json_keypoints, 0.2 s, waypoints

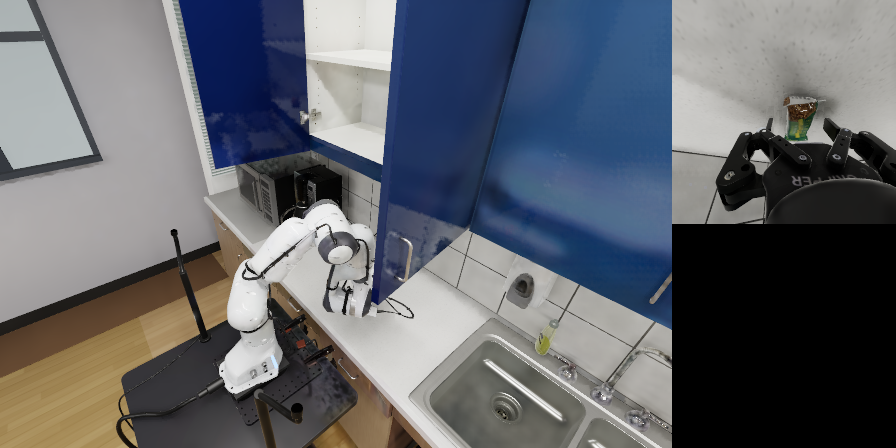R 511 1 205, 41 31 -86, -60 80 0, 87. Camera -245 -722 1275, 53 65 -54, 77 -63 0
{"arm": {"points": [461.2, -36.5, 308.0, 542.7, -42.1, 205.1, 478.5, 43.1, 205.0]}}

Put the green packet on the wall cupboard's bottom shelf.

{"arm": {"points": [461.2, -36.6, 308.0, 530.8, -26.5, 205.1, 490.3, 27.3, 205.0]}}
